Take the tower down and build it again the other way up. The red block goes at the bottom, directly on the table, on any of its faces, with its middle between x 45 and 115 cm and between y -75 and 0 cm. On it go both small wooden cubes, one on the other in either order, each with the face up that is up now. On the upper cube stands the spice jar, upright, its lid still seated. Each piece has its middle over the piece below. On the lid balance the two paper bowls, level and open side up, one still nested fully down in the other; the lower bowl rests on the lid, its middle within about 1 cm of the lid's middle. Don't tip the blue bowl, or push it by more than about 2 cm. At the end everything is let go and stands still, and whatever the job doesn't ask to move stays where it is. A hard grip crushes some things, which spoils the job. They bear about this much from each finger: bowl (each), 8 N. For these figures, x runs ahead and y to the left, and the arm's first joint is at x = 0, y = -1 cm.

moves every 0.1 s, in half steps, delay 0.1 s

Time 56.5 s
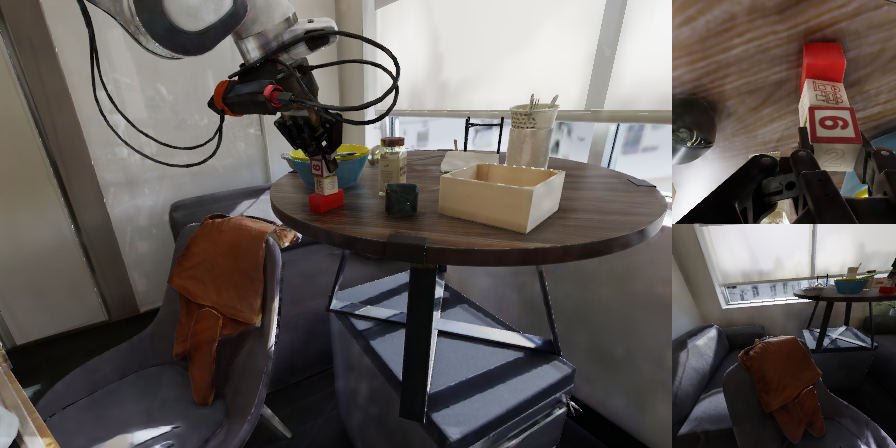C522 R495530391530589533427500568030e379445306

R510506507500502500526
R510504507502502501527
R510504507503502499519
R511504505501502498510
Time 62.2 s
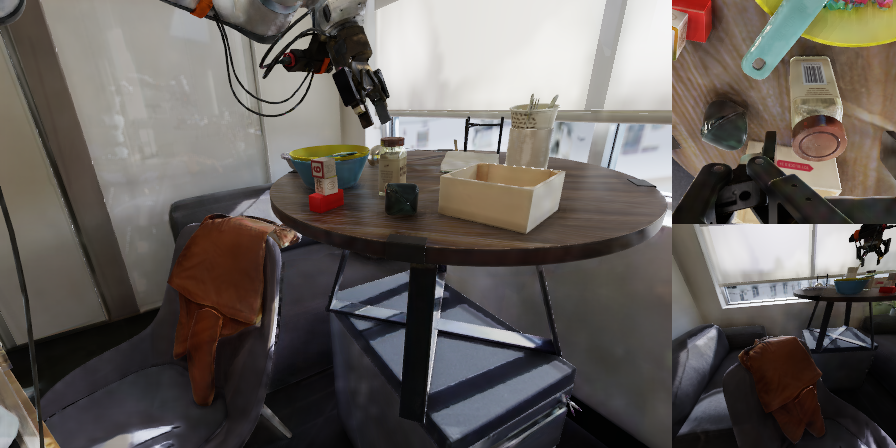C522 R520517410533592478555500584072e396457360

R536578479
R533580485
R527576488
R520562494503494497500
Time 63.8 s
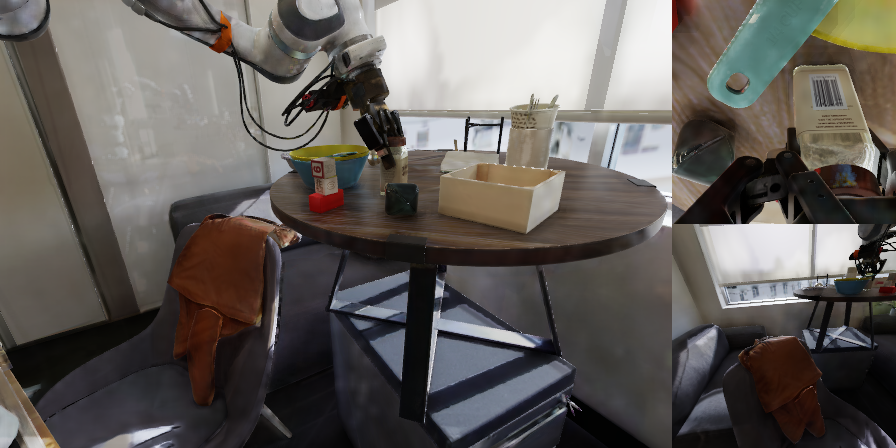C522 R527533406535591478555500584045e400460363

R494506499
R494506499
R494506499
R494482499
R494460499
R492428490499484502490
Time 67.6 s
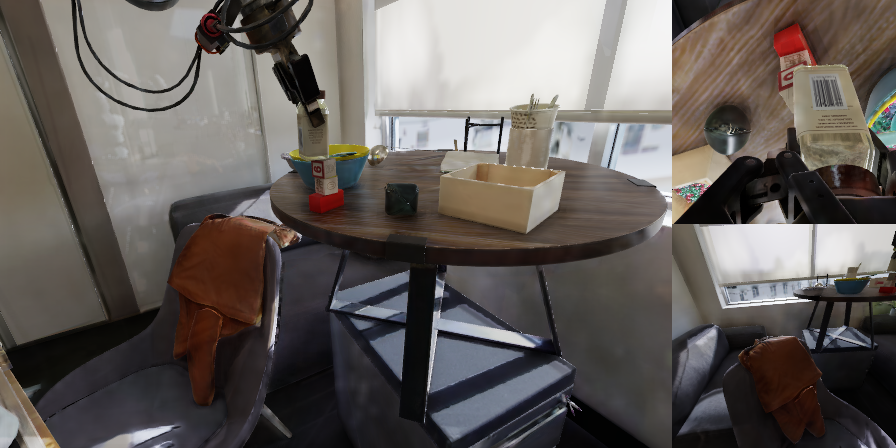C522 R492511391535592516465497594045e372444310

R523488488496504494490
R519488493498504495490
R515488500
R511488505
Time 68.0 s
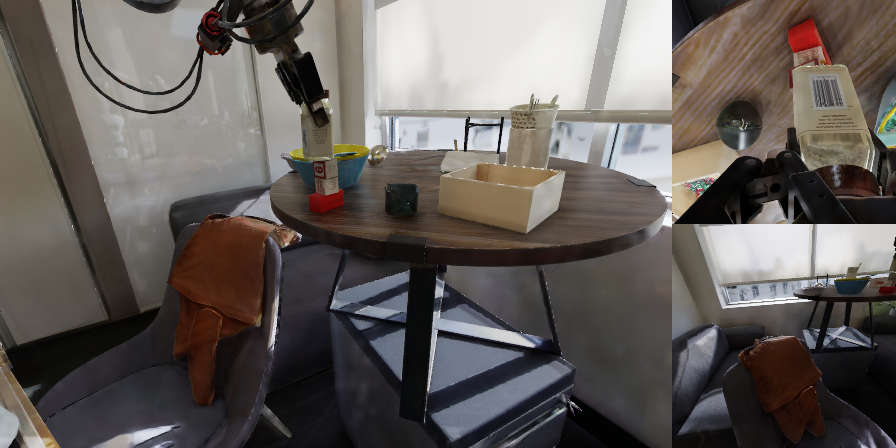C522 R493511389537592514466500594045e372444310

R506490505
R506490505
R503492503
R501496503
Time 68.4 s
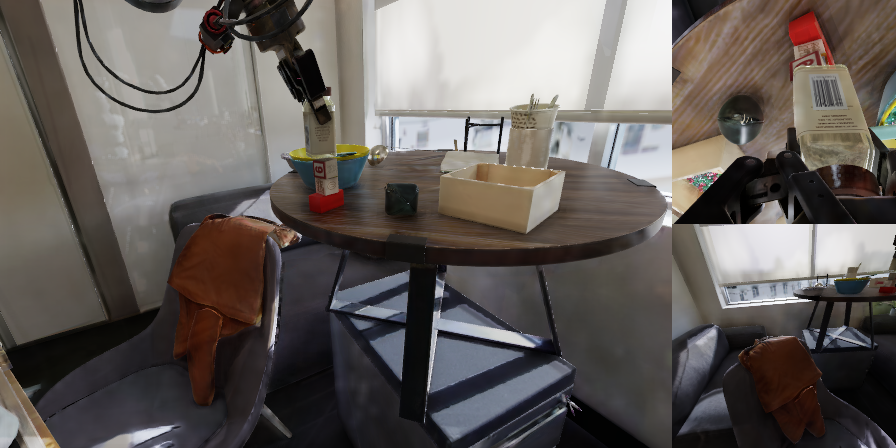C522 R494510389538591514466500594045e372444311

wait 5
R503502499
R509504500
R509504500
R509508500
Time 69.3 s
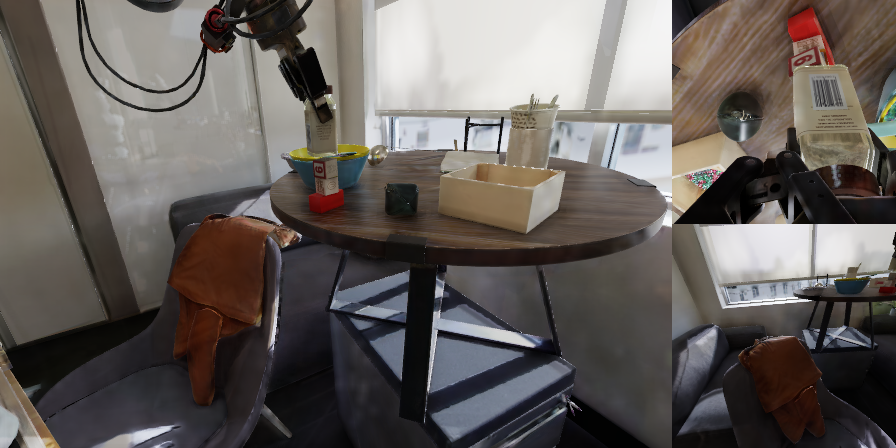C522 R495510390539591513467500594045e372443312

R507510499
R505508498
R505504498
R504502500
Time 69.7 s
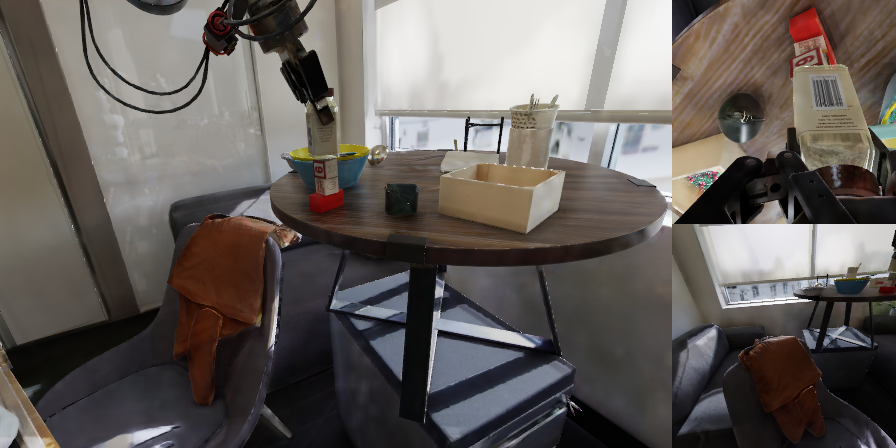C522 R495511390538591513467501594045e373443312

R504502500
R504502500
R504502500
R503500503
R500500504
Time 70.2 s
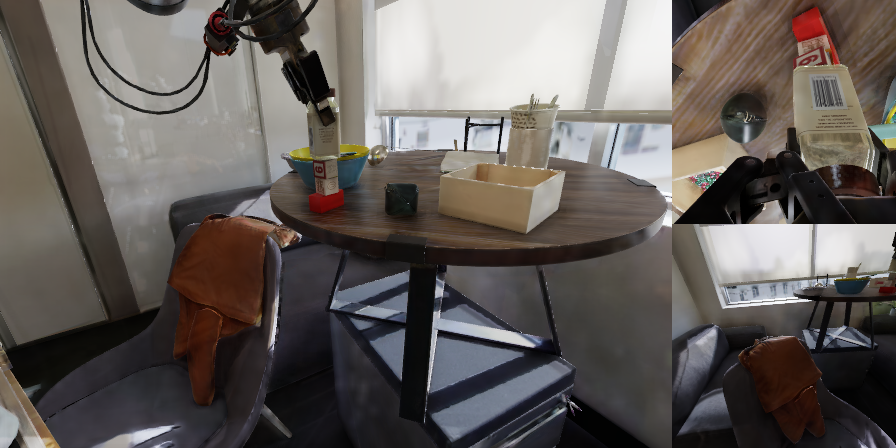C522 R496511389539591513467501595045e373443312

R499500506
R498502505
R498502504
hold
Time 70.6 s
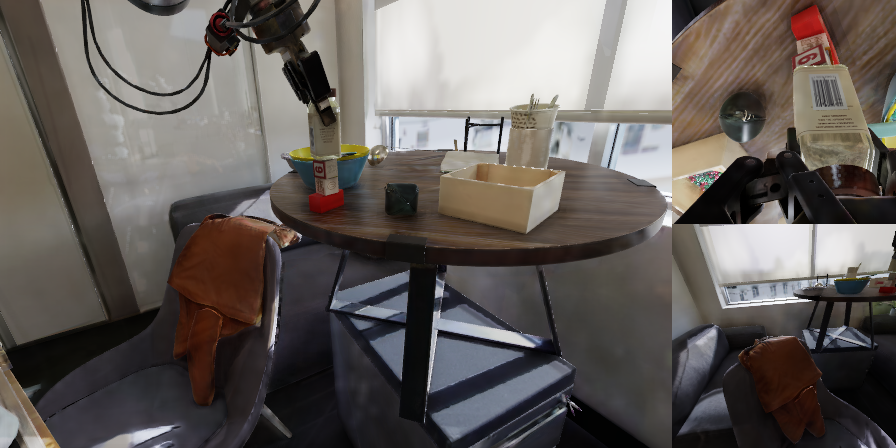C522 R496511390538591513467500594045e373443313

hold
hold
hold
R497502501
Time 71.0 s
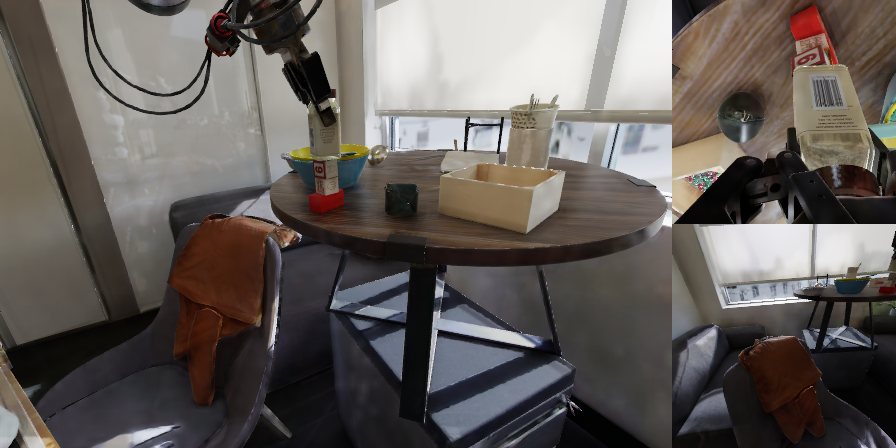C522 R496511390538591514467500594045e373443313

R497504501
R497504501
R497504501500500500530
R498504499500500500530
R498504499500500500530
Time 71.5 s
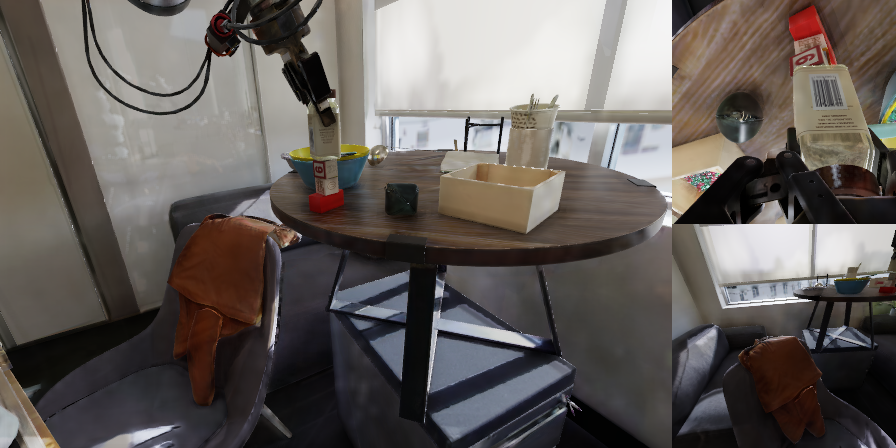C522 R496511390538591514466500594048e373443313

R496506498499500502522
R496506498499500502513
R496506498
R496506498
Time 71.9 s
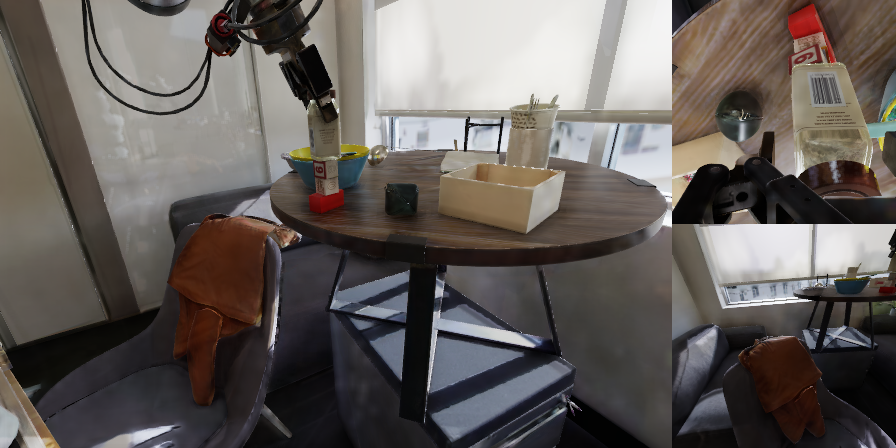C522 R496511390538591514466500594075e373443313

R496506498
R496504498
hold
hold
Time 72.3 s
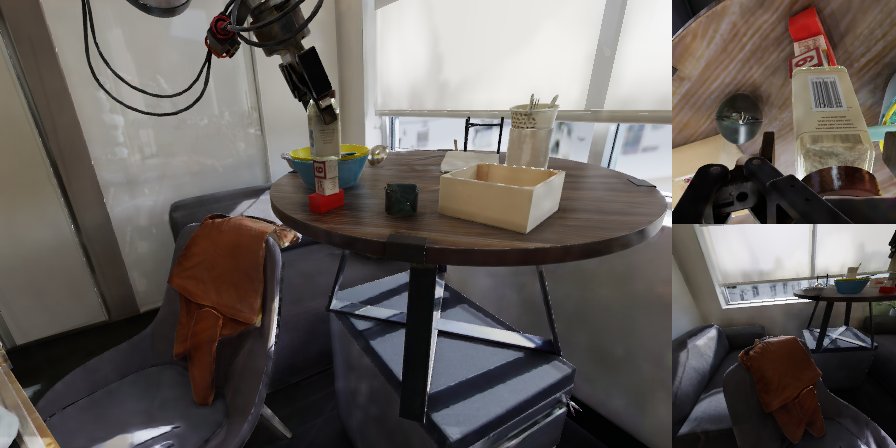C522 R496512390538591514466500594075e373443312

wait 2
R489476495
R479454493
R466422487
R456394482
R452396500498502499491
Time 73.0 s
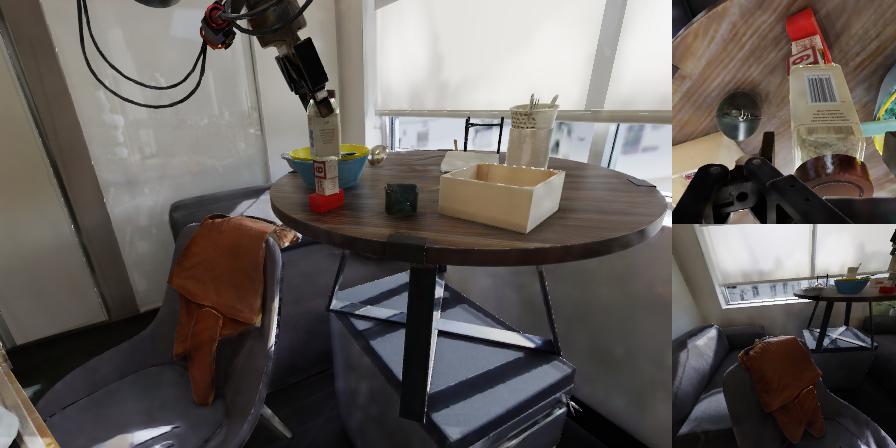C522 R494507390537592514466499594075e372444311

R453410520498502499491
R460438548496502498494
R468460569
R475472583496504500500
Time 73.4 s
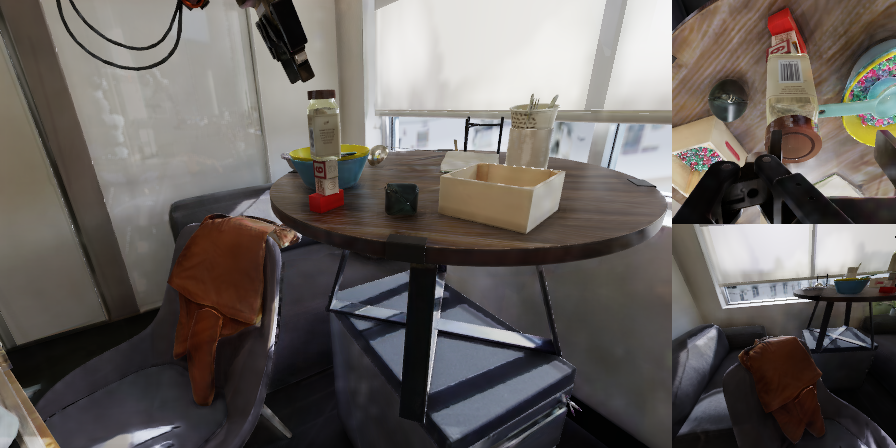C522 R487495394538591517464498593066e370444308

R485480566495504502500
R491486568494496504500
R495488574491488505500
R494486585490480507500
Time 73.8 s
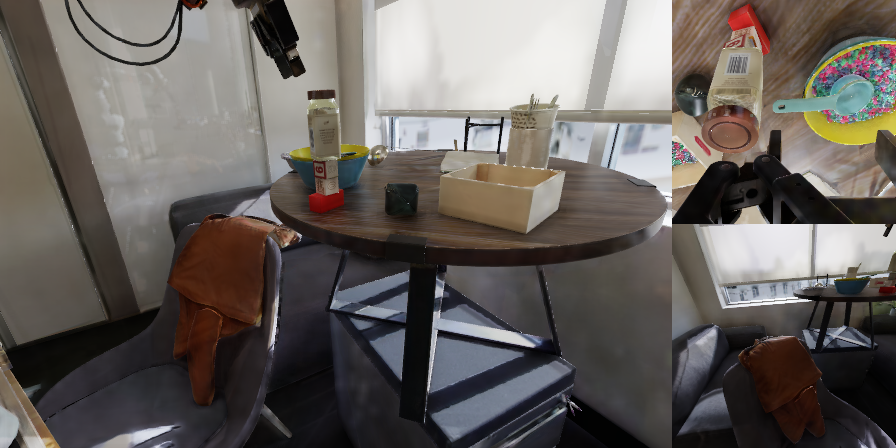C522 R483493407536592517460498592066e372443314

R496488571490482507500
R501492575489480506500
R504496579489476506500
R504498588488472508500
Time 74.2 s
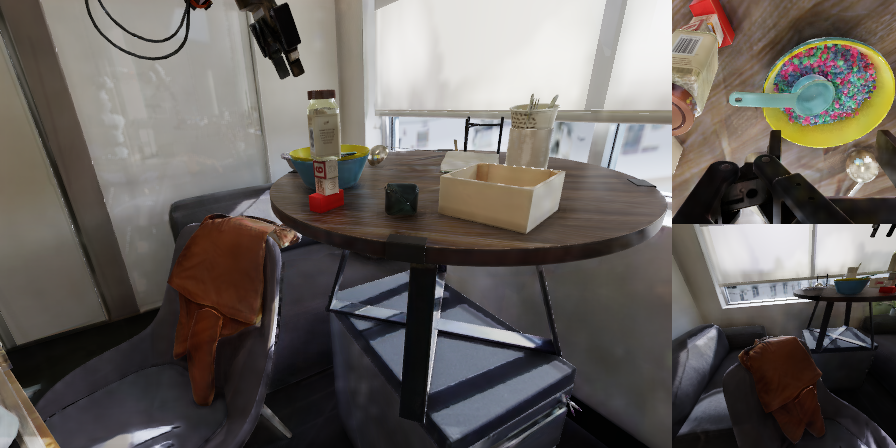C522 R481493417532593519450499587066e375443321

R507496571490478507500
R511500573489478506500
R513506578489478506500
R513508587489474506500
